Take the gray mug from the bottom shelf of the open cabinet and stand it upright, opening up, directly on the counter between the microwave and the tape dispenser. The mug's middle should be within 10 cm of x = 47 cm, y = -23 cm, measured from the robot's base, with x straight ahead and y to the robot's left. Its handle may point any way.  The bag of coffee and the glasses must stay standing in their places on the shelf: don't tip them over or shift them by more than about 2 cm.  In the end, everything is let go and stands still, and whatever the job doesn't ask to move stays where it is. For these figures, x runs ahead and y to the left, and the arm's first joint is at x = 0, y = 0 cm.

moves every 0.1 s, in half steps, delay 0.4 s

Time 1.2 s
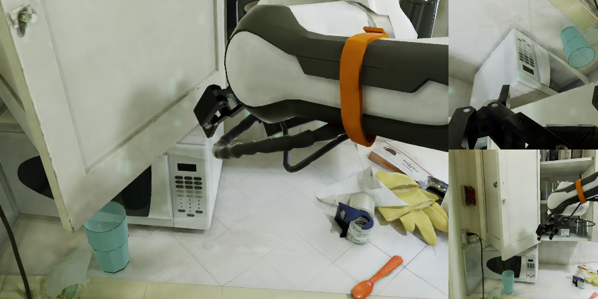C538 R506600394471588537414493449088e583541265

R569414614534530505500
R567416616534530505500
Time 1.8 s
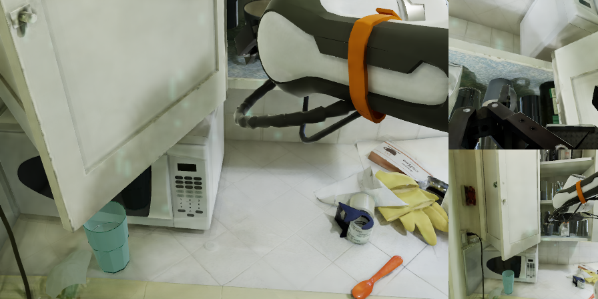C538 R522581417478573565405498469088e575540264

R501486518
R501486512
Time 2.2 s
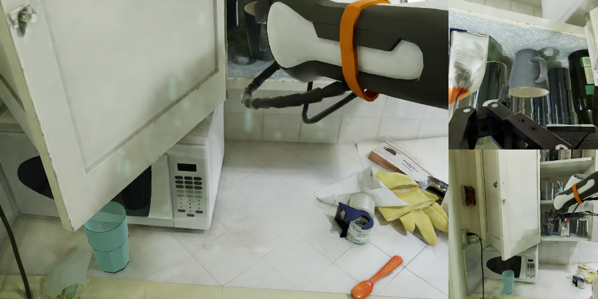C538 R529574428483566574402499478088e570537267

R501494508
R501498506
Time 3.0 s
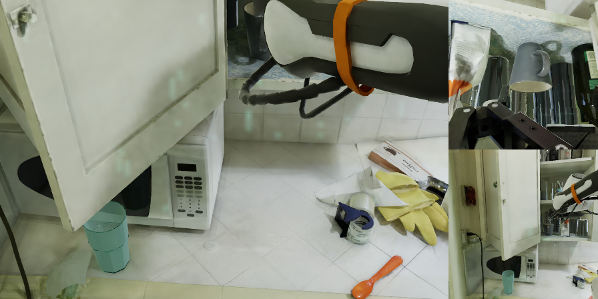C538 R529572430485564575402500480088e569536269

R492528550502506500495
R492530551500506500500
R490538567500508500500
R490536571500508500500
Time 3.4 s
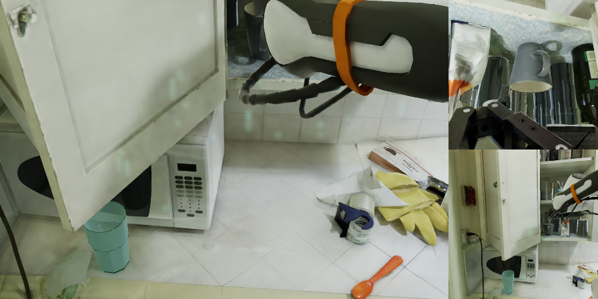C538 R529572430485564575402500480087e568536269

R490532569502508500500
R491526561
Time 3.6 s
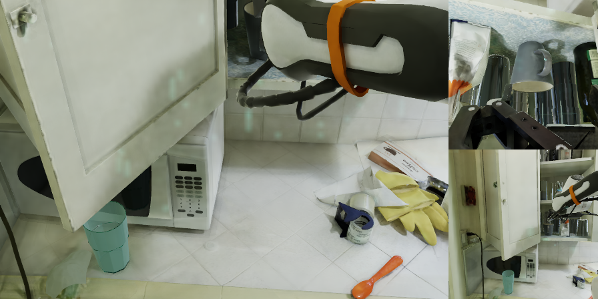C538 R529573432486564576402500481083e567535271

R492522551
R492516544500504502500
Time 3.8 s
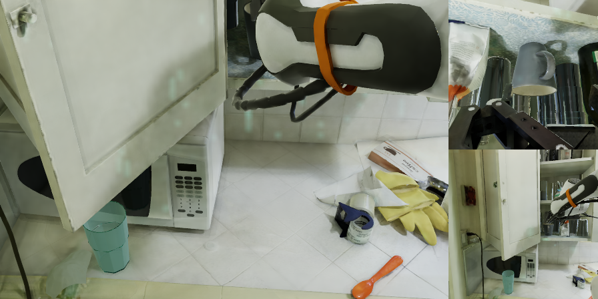C538 R528577438488564576401500484083e564533277

R495510536
R496508528
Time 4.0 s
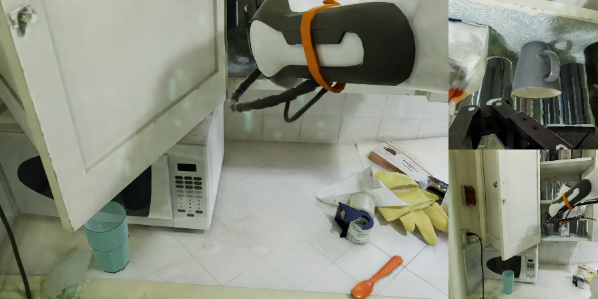C538 R528579441489563576401500485083e562532280

R496506524
R496506522502502500500
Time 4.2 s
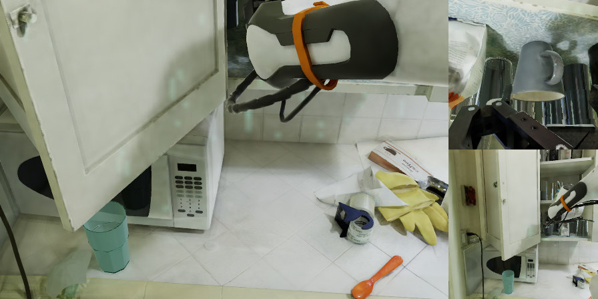C538 R527581446489563577401500486083e561531285

R498506520
R498506520500504500500
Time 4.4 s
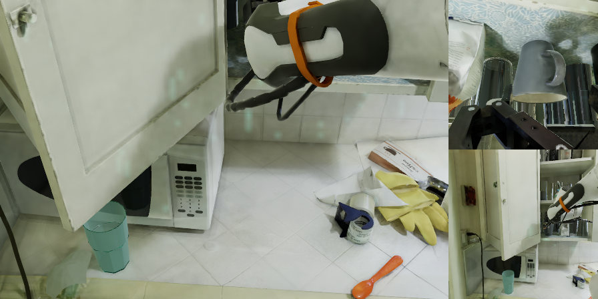C538 R526582448490563577401500487083e560530288

R499504516
R499500510
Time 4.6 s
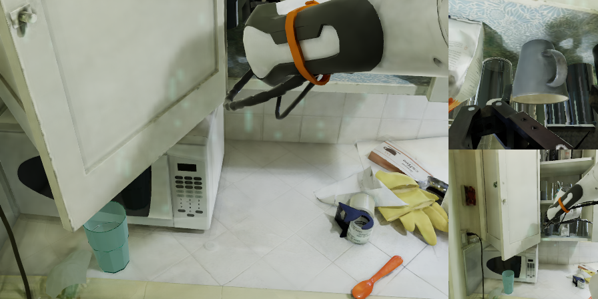C538 R526583449490563577401500487083e559530290

R500498506
hold
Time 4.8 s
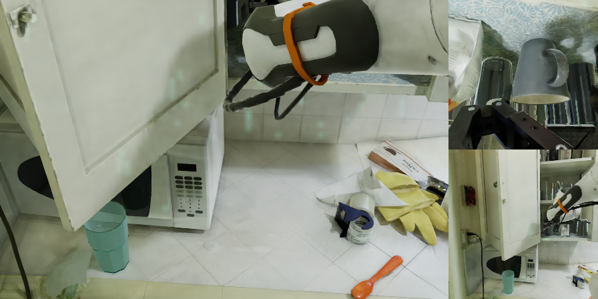C538 R526583450490563577401500487083e559530291

hold
hold
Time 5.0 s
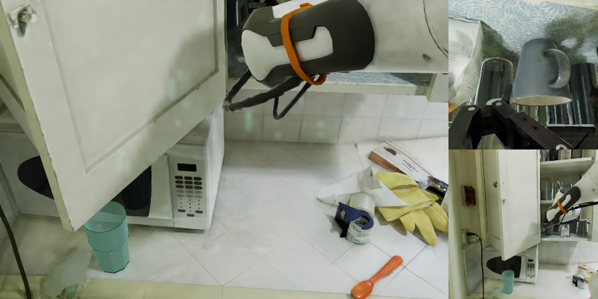C538 R526584451491563577401499488083e558530292

hold
hold
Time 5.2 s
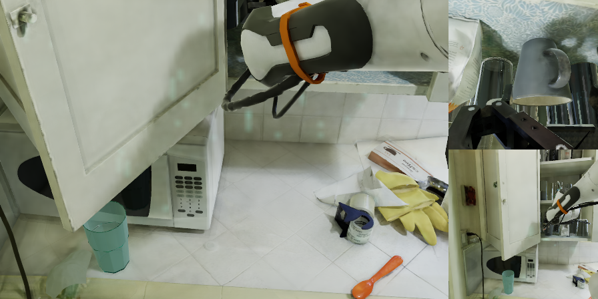C538 R526584452491563577401499489083e558530292

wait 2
R499510514
R496520528
R496520528
R495520536
R495518536
R496512530
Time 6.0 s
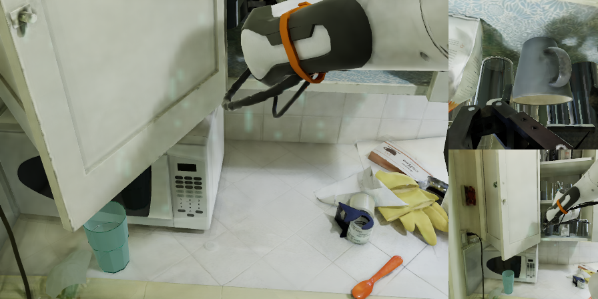C538 R526584452491563577401500489083e558530293

R494508522
R495504516
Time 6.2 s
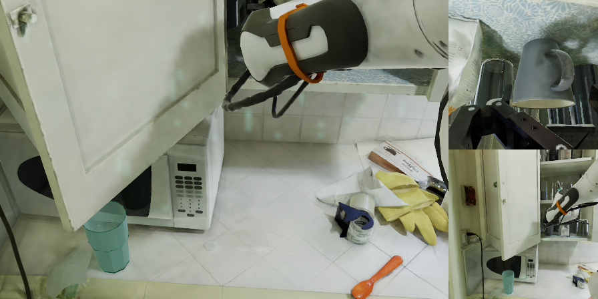C538 R526586454491564577401500489083e557529295

R495500510
R498498506
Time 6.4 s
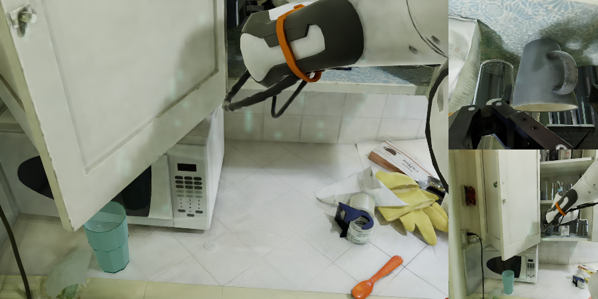C538 R526587456491564576401500489083e557529298

R498498504
hold
